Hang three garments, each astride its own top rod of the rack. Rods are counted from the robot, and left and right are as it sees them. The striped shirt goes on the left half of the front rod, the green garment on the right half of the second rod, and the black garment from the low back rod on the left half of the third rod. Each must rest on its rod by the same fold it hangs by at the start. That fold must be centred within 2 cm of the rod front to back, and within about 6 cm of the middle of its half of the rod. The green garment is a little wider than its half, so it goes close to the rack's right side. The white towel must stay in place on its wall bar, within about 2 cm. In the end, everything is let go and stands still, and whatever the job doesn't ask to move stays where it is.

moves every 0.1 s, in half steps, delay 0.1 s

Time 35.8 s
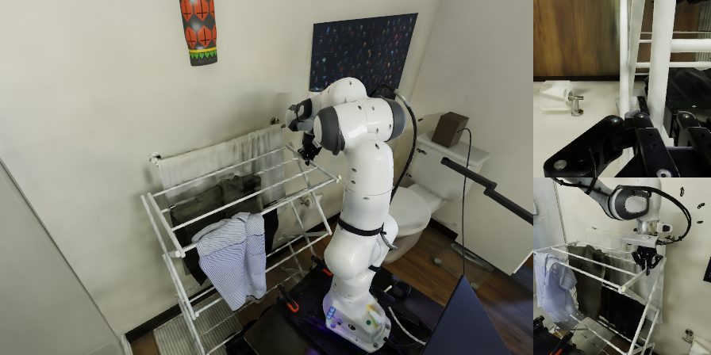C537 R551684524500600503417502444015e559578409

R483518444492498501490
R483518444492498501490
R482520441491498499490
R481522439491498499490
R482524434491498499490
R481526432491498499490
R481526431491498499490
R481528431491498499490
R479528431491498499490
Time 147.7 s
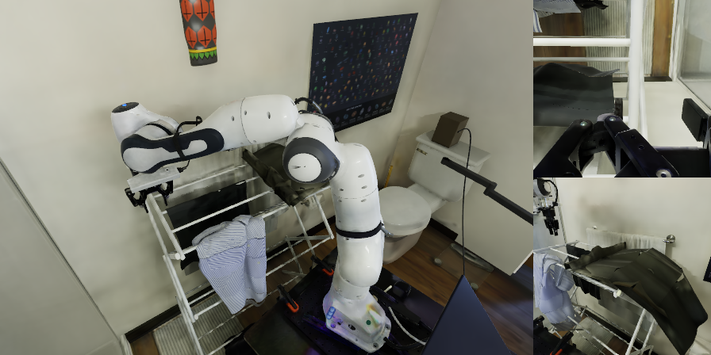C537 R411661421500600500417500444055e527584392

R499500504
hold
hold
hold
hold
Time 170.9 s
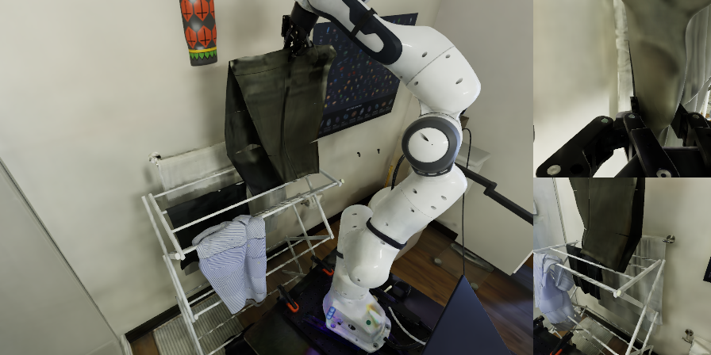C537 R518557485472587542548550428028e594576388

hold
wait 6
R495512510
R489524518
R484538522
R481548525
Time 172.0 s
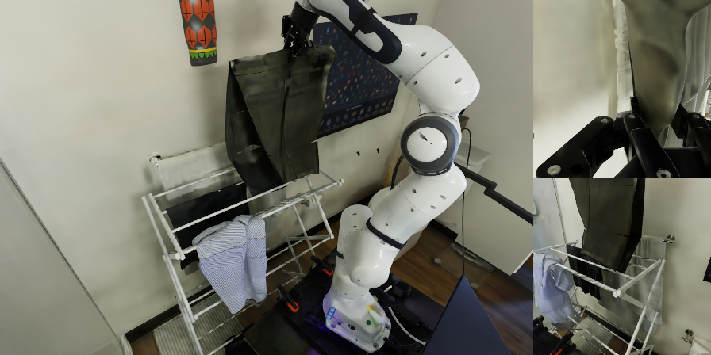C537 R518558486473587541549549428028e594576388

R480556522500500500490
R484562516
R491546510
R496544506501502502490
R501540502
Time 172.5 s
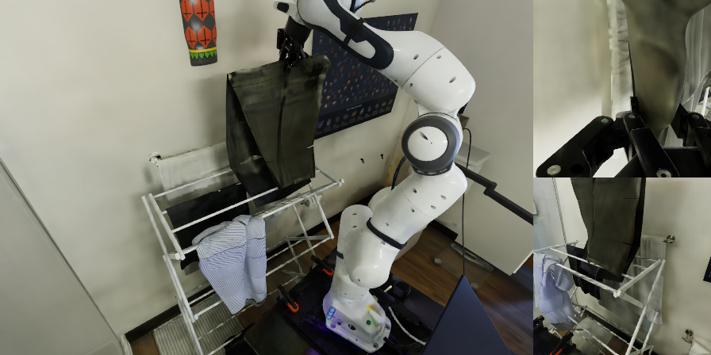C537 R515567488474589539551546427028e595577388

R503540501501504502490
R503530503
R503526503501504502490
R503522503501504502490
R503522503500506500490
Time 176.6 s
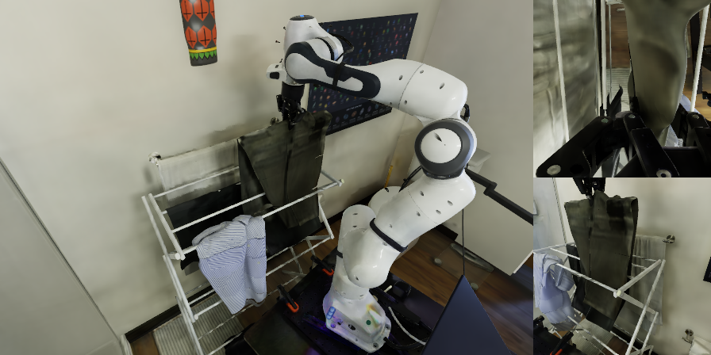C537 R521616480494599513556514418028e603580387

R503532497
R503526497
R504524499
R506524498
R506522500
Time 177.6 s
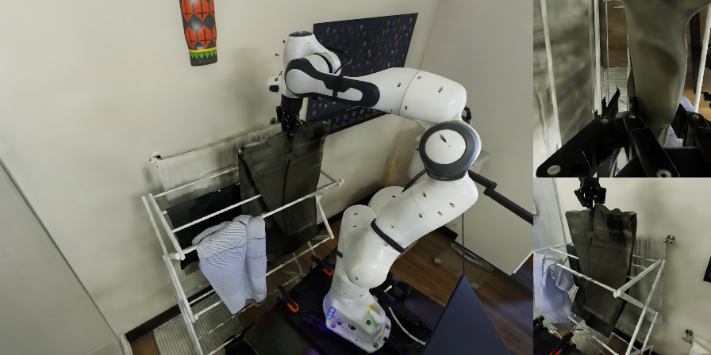C537 R520626480494599511556513418028e605581386

R504502501
R505500503
hold
hold
hold
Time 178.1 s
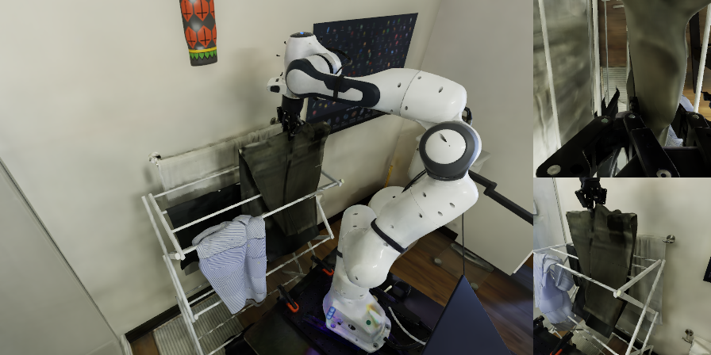C537 R521626480494599511555512417028e606581387

R497498497
R497498497
hold
hold
hold
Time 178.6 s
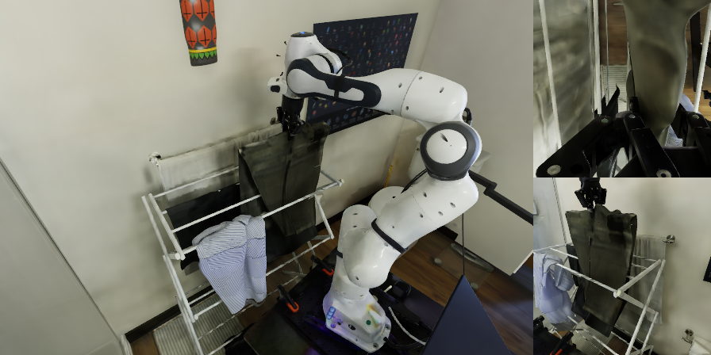C537 R521626480493599511556513418028e607582387

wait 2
R505500496508500506490
R508502491516500511490
R506504487520500514490
R506506481525500519490
R509508478528500520490
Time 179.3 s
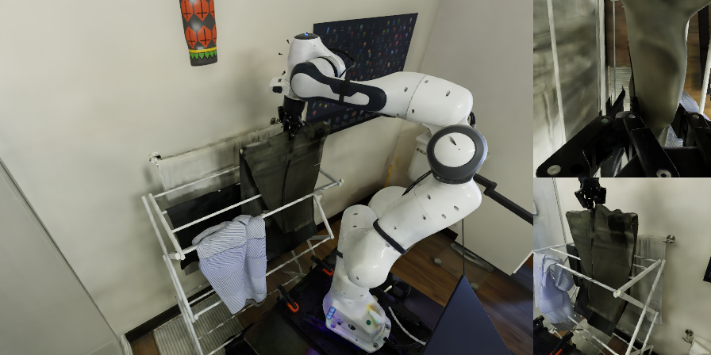C537 R522626480490598516555519419028e611584386

R509508478528500520490
R506508479520500514490
R503506484512500511490
R499504490508500506490
R495504497506502504490
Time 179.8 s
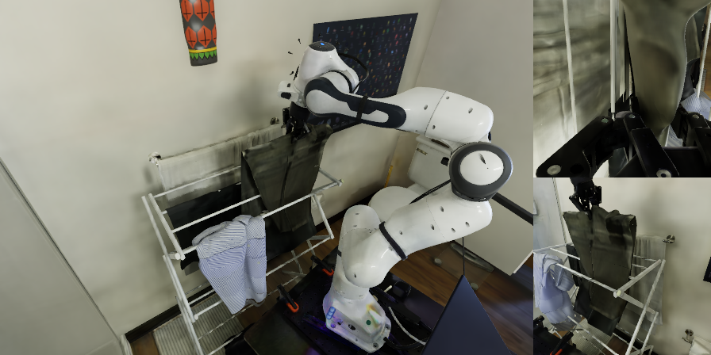C537 R523627478482595526554531422028e621591380

R496502499505502503490
R496502499
hold
hold
hold
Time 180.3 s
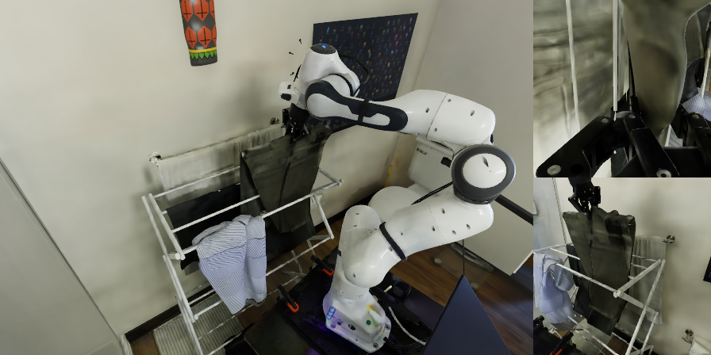C537 R523627477481594528553534422028e621591379

hold
hold
hold
hold
R498516501503500501490
R497534503506500504490
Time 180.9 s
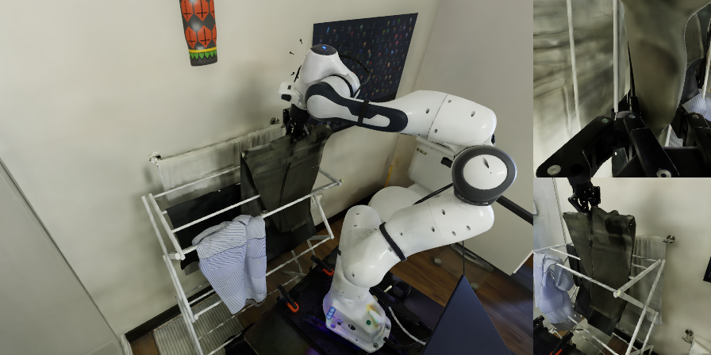C537 R523627477481594529552534422028e621591377

R499554503508500504490
R501568502508500504490
R504580499
R506598494
R509618489492500496490
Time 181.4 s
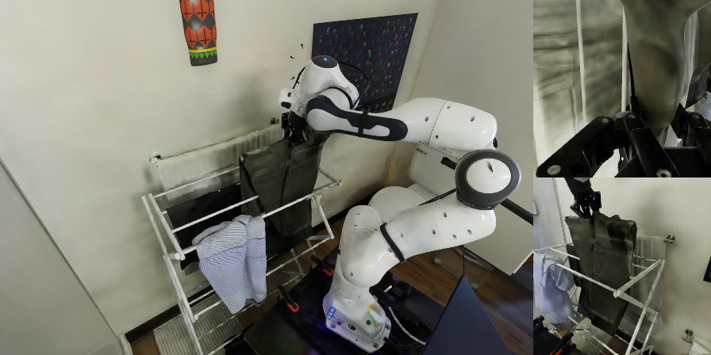C537 R521632480477591536551542425028e623593375

R513640481487500494490
R516638473482500489490
R520660466476500485490
R526658458472500480490
R528654452470502479490
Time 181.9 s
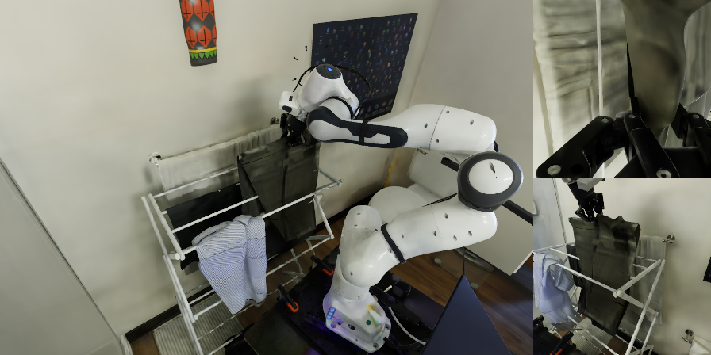C537 R519634484471586542548551429028e625594375

R531652447469502477490
R533652447469502477490
R533652447469502477490
R533652447469502477490
R533650447468502475490
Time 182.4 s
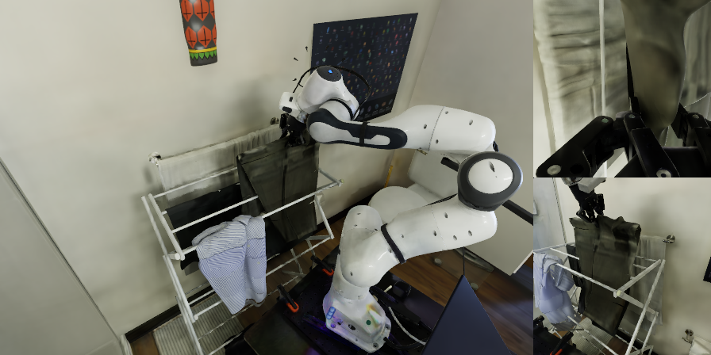C537 R518634484470585543548552429028e625595375

R535650446468502475490
R535650446468502475490
R535650446468502475490
R535650446468502475490
R535650446468502475490
R535650446468502475490
R500500500500500500490
hold
R500500500
hold
R499506498
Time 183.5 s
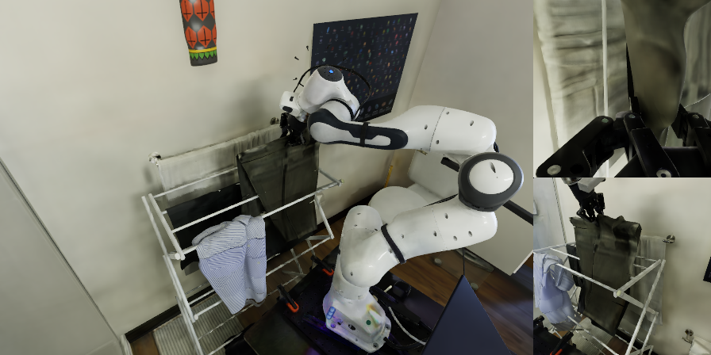C537 R518633485470585543547553430028e625595375

R499506498e496496501
R499506498e496496501
R503502491492500494490
R506498481486500490490
R512496473480500486490
R514494468477500482490
R515498470475500483490
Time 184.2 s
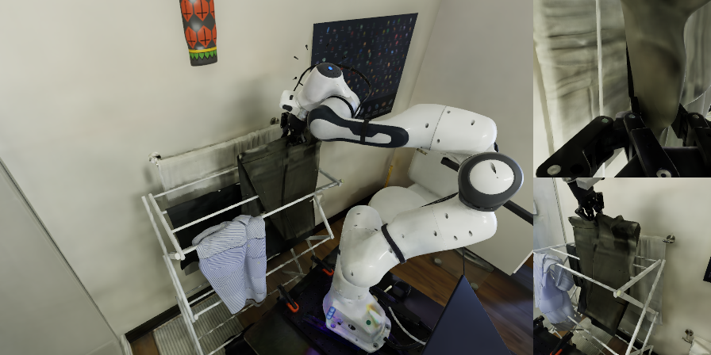C537 R520632483472587541548549428028e625595376

R514500472478500484490
R511504475480498486490
R511506475480498486490
R513508475480496486490
R513508475480496486490
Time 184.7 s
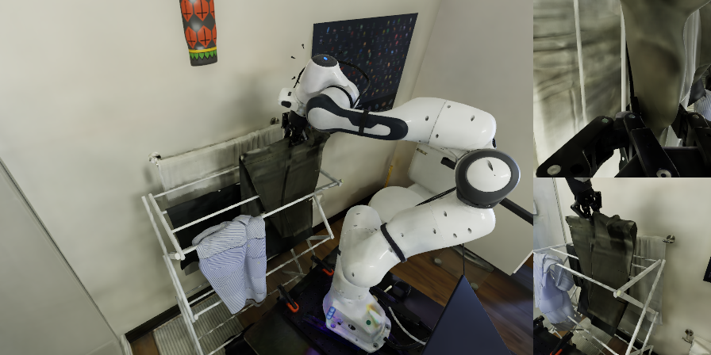C537 R522632479479592533550539423028e623593377

R510510480484496489490
R508510485486496490490
R506510487489496493490
R504510488489496493490
R505510490490496495490
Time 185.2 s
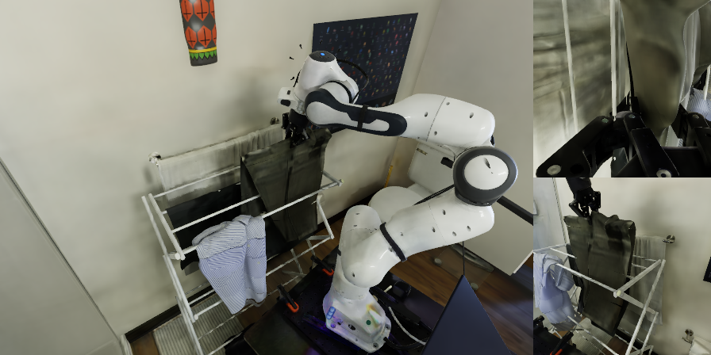C537 R523631477481594529551534422028e622592378

R505510490490496495490
R501510491492498494490
R500510494494498496490
R499510496
R501510496
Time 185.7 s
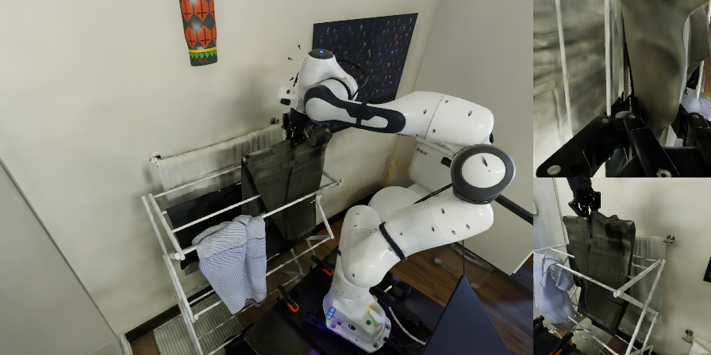C537 R523631477483595526553531421028e621591378

R501510496
R500510494
R500516494
R500524494
R500526494
R500532494
R500538494
R500542494
R502548493
R501554491
R501556491
R500500500500500500490
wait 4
R498492501
R498482501503500501490
R494480506
R489478512
R489478516505498503490
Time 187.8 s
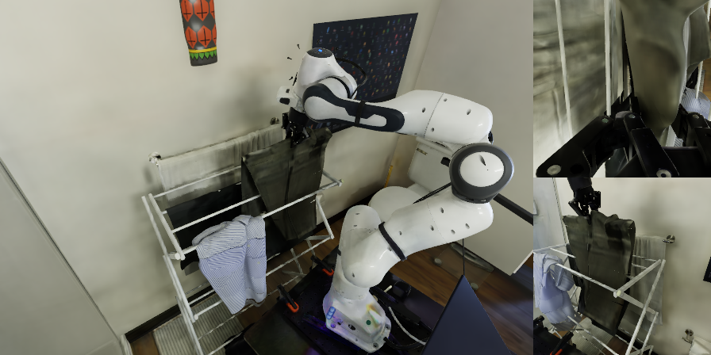C537 R523631477483595526553530421028e620590378

R486480522506498504490
R485480524506498504490
R484480527506498506490
R483482531506498506490
R484482529507498508490
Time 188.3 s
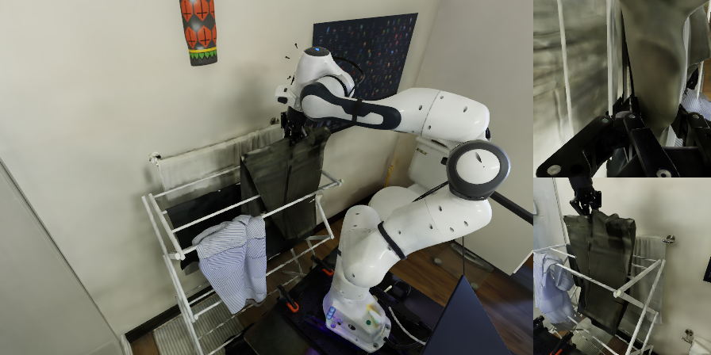C537 R522631478484595525553530421028e618589379

R486482526507498508490
R489482523507498508490
R490482520506498506490
R490482520506498506490
R489482518506498506490
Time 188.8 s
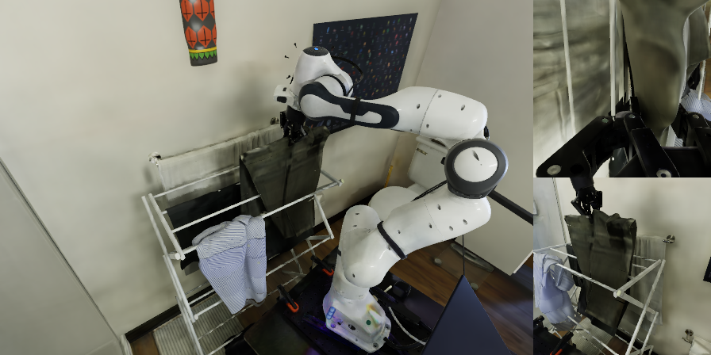C537 R521630479484595526553530421028e618588380

R491484518506498506490
R494486513506500504490
R498490507
R499494504
R501496502
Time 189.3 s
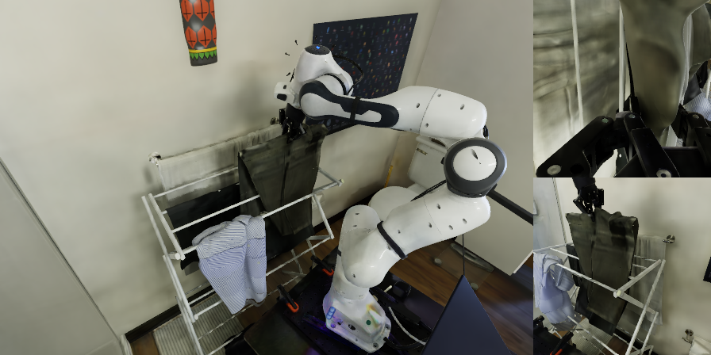C537 R520629481481594527553533422028e617588380

hold
hold
hold
hold
hold
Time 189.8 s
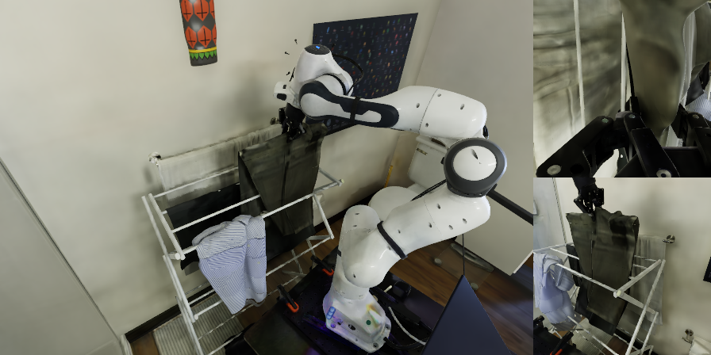C537 R520628482481594528553534422028e618588381

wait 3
R501508496
R501514496
R501520496
R501524496
R499528496
R501530497
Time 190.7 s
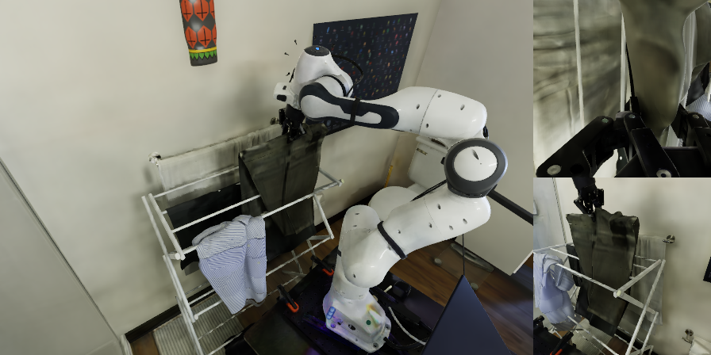C537 R520629481482594529553534423028e618588380

R502532499
R504534499
R503536497
R503540495
R504546492
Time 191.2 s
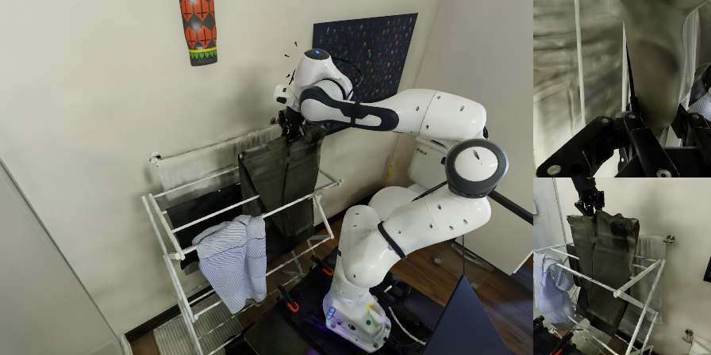C537 R520631482481593530553536423028e618589381

R504550492
R505554490
R506558487493500498490
R506562485493498498490
R500500500500500500490
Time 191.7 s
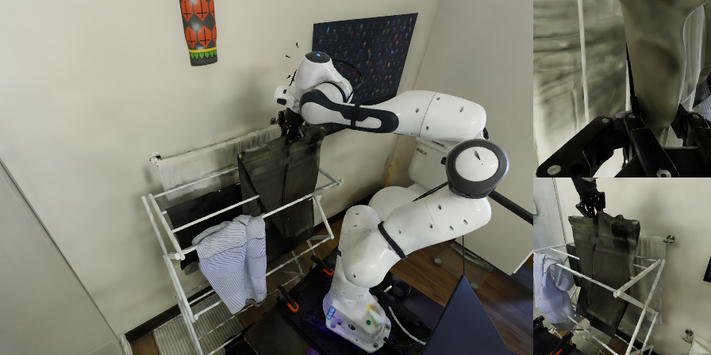C537 R519632483480593532552538423028e619589380

R500500500
hold
hold
R501504497
R501504497
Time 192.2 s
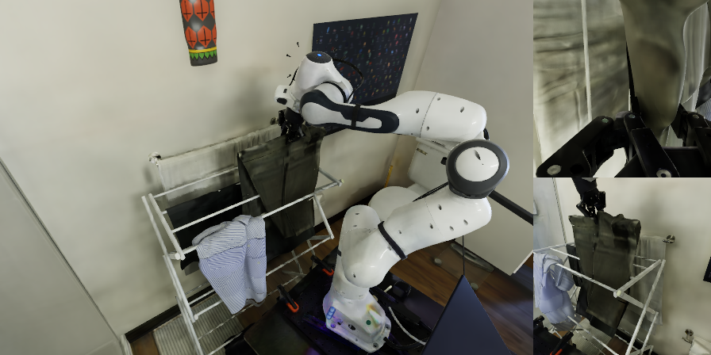C537 R519631484479592533551539423028e619589381

R501496496492500496490
R500486494487500492490
R502484489475498483490
R503482484465498478490
R502486487459498474490
R501488491456498470490
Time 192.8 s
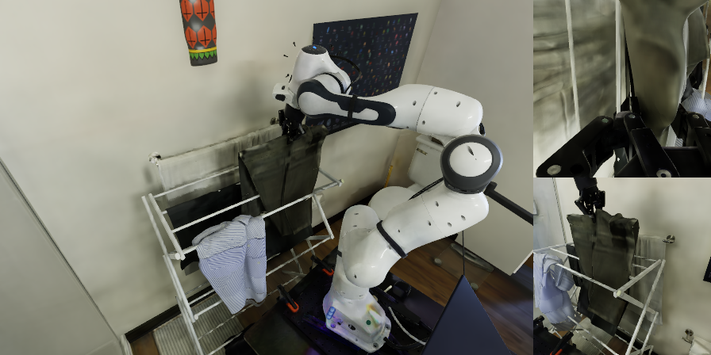C537 R520630481485596523553527420028e615587383

R499492498467498477490
R497494505478498486490
R499494504489498493490
R505496503492498496490
R508496499493498498490
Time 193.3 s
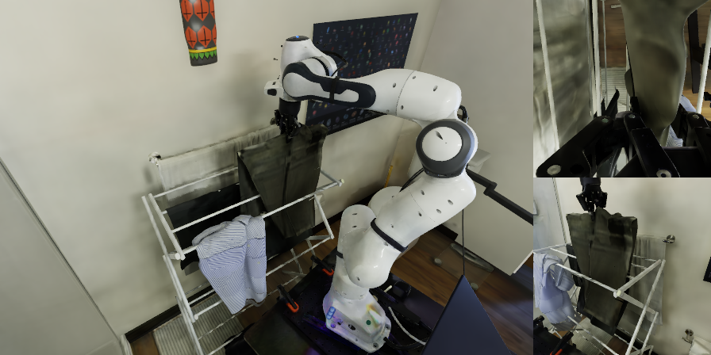C537 R519629481495599510555511417028e604581388

R508496497494498500490
R504496499
hold
hold
R495500497
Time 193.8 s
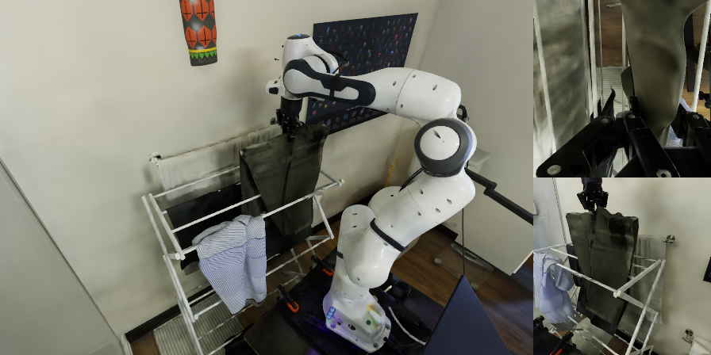C537 R521629481496600507556508417028e604580389

R495500497
R497500499
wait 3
R502508499
R502514499
R502518499
R502524499
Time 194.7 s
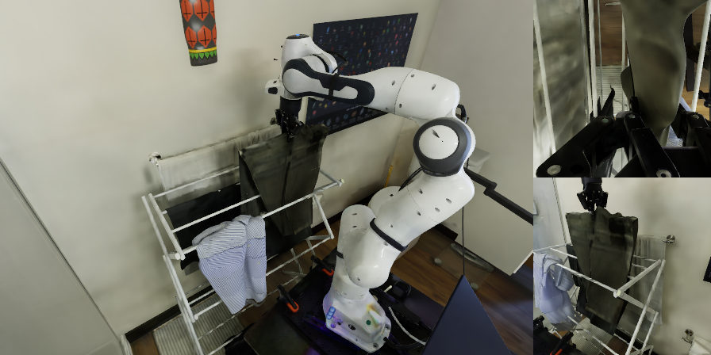C537 R520629481496600507556508418028e603580389

R500528500
R500530500
R497536499
R497542499
R497544499
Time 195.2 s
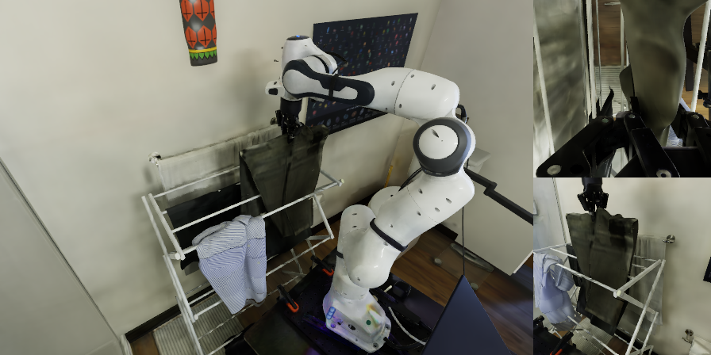C537 R521630481496600506556507417028e603580389

R497542499
R500500500
R500500500
hold
hold
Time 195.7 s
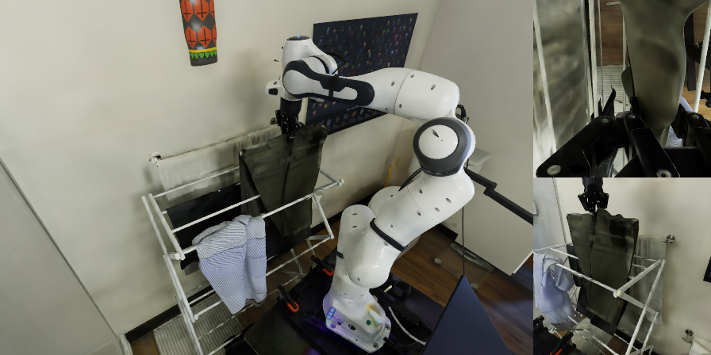C537 R520630481495600507556508417028e603580389

R501504497
R501504497
R496496501502500499490
R492488507504500501490
R485488518
R479490526507500502490
R477492533507500502490
R481494532506500504490
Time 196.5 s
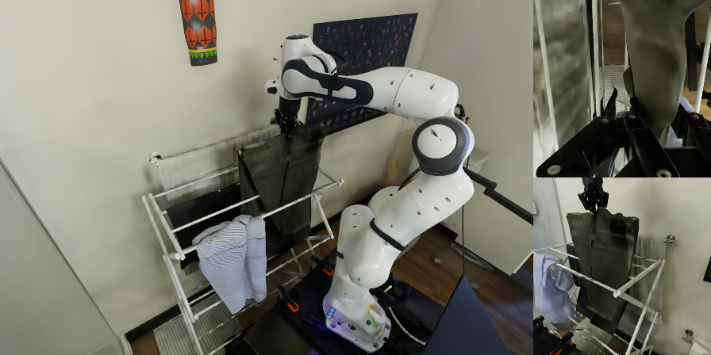C537 R519629482495600508556509418028e603580390

R482496534506502504490
R482496534506502504490
R482496534506502504490
R480496534506500504490
R480496534506500506490
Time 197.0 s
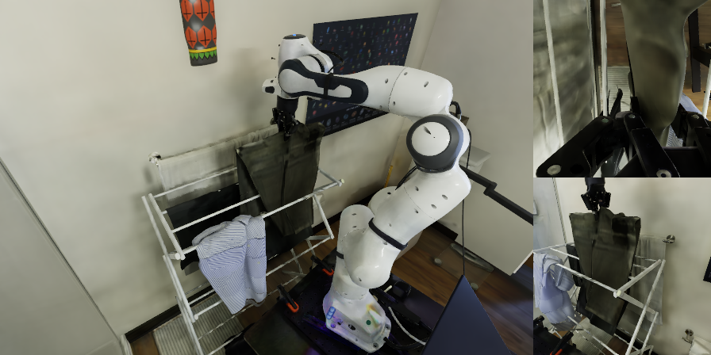C537 R517629485495600509556510418028e600579391

R481496532506500504490
R484496527506500504490
R486494522506500504490
R489494518506500504490
R491494518506500504490
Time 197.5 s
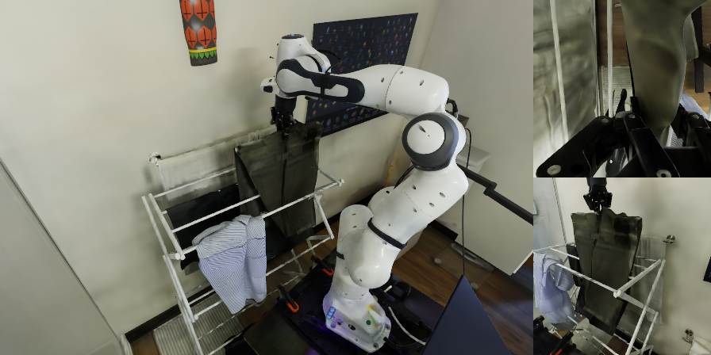C537 R516629487495599509556511418028e599579392

R491496518504500505490
R491496518504500505490
R492496515
R495496510
R496496506
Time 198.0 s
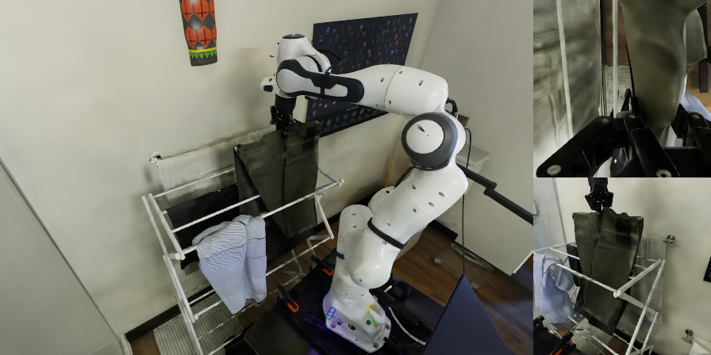C537 R515629489493599511556513418028e598579392

R497498503
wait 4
R501506497
R501512497
R501518497
R501524496
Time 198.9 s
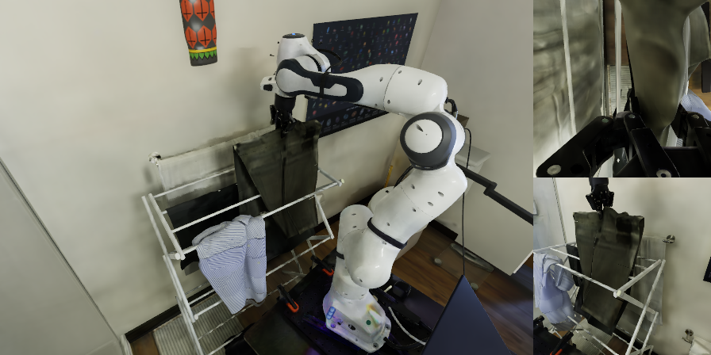C537 R515629490492599511556514418028e598578392

R503530495
R502532493
R504534492
R505538490
R505540490
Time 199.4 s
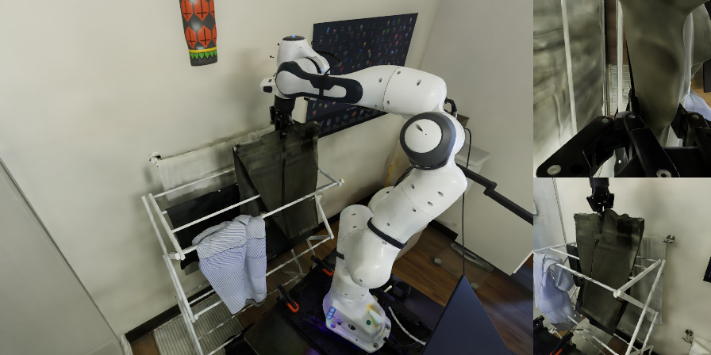C537 R514630490492599511555514418028e598578392

R507540489
R509540489
R510544486
R512542485
R515540482
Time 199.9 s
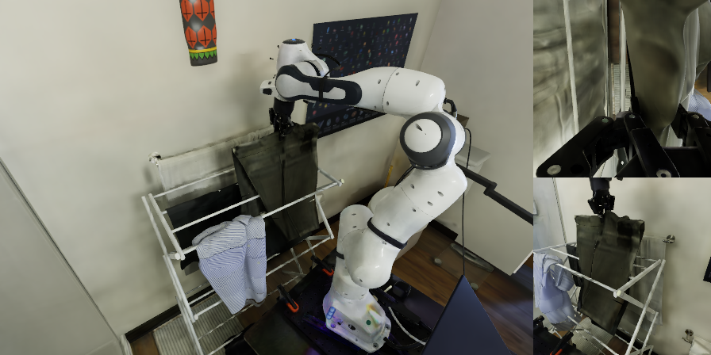C537 R513632491490599512555516418028e598578392

R514540480498500494490
R516538480498500494490
R516538480498500494490
R516538480497500492490
R500500500500500500490
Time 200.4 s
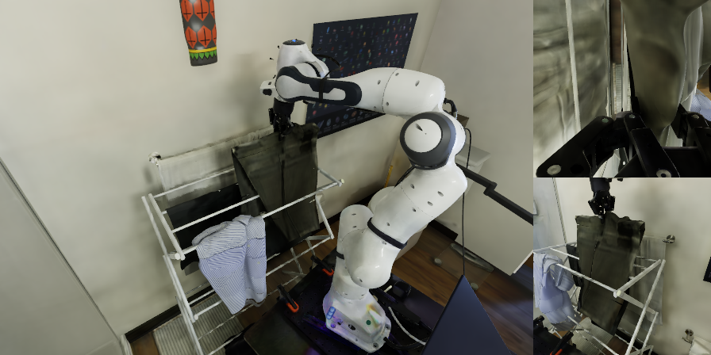C537 R513633491490599513555517418028e598579392

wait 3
R504490494502500499490
R509480489504500501490
R520476477509500501490
R528474463512502504490
R540476451515502506490
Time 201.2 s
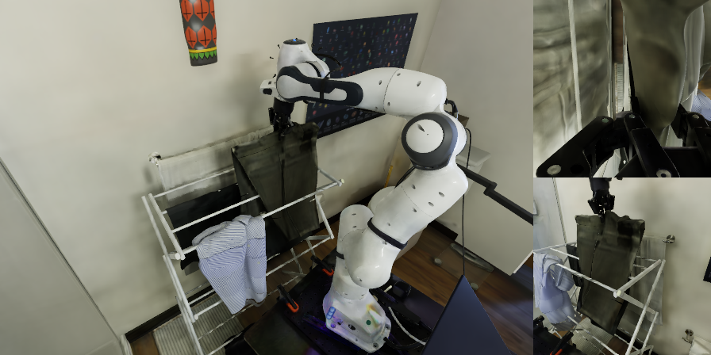C537 R513631491489598514556518419028e600579391

R546480442515504508490
R547486440516504509490
R545490438516504509490
R542496442516504509490
R536500445516504509490
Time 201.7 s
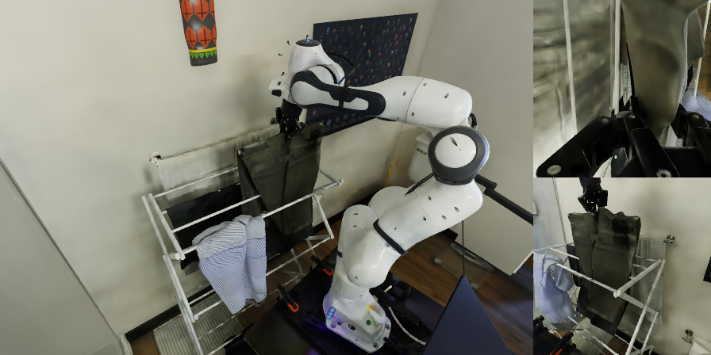C537 R519629483486597520555525420028e611584385

R533502449516504509490
R530504452516504509490
R525502462513504508490
R521504468513504508490
R518502471513504506490
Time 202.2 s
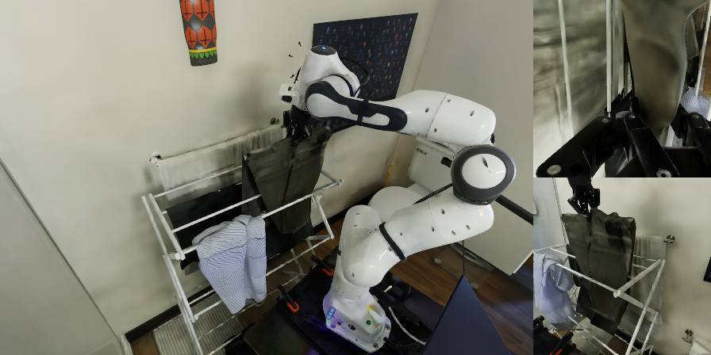C537 R524629476481595526554532422028e621591377

R509502482512504504490
R502500493509504503490
R498500501509504501490
R496498508506504500490
R496498512506506500490
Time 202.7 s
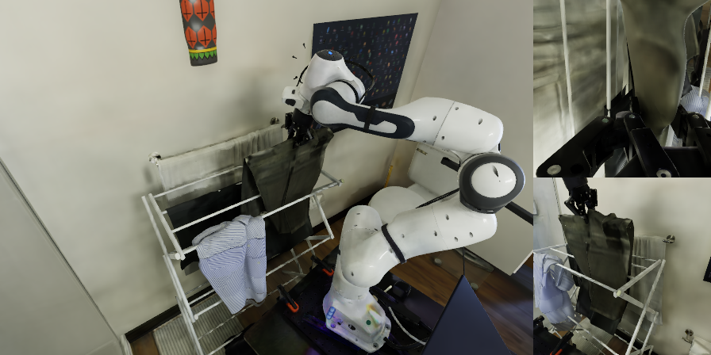C537 R525630474478594528554535423028e625594375

R496498514506506500490
R496498514506506500490
R500498513506506498490
R501498510504506499490
R503498509504506499490
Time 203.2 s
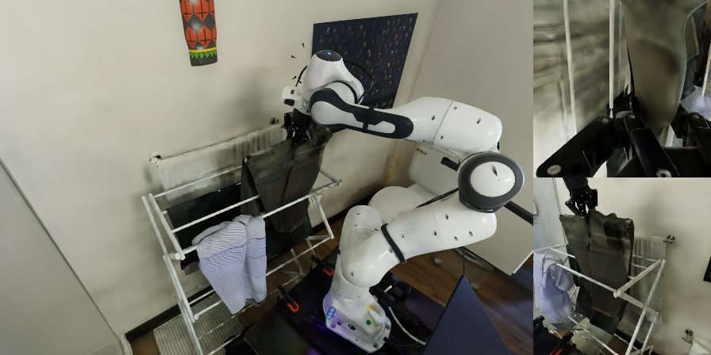C537 R524630474478593529554536424028e624594375

R503498509504506499490
R503496509504506499490
R503496508504504499490
R502498506
R501498502
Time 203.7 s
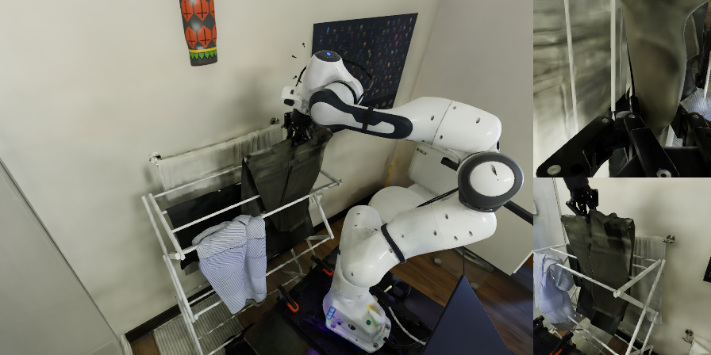C537 R524630475479593530552537423028e624594375

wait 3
R503498495497500499490
R505498490494500496490
R505498490494500496490
R505498490494500496490
R507498489494500496490
R507498489495500497490
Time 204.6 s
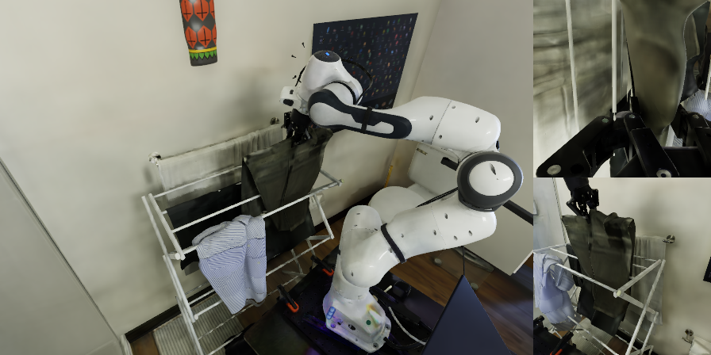C537 R524630476480593531552537423028e624593375

R506498492
R502498493
R500500494
hold
hold
